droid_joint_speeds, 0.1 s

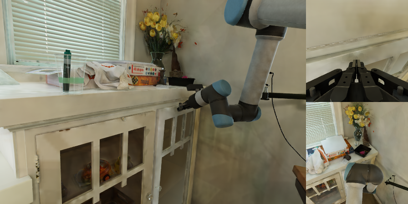R joints -229 -18 98 -229 -76 -8, 625 -417 273, 73 -46 -51, -54 -84 0, 1. Camera 389 492 466, 40 -90 -17, -91 -42 6

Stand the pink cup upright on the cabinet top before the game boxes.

[-0.13, -0.60, 0.53, 0.43, -0.12, -0.07, 0.59]
